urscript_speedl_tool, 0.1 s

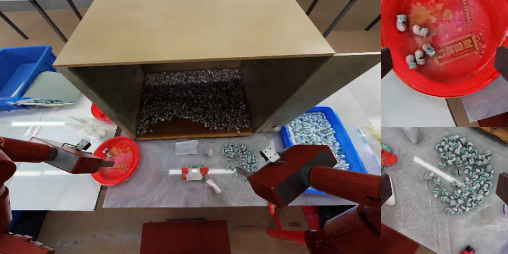R 186 435 95, -21 91 35, 86 0 51, 94. L -344 486 118, 5 99 16, 94 0 -33, 94. Base. Camera 589, -2 89 45, 100 2 0

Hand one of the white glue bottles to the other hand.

speedl(in_tool([0.000, 0.000, 0.000, 0.00, 0.00, 0.00]), a=5) # right
rq_move(0) # right
speedl(in_tool([0.000, 0.000, 0.000, 0.00, 0.00, 0.00]), a=5) # left
rq_move(0) # left
set_base([0.050, -0.015, 0.01])
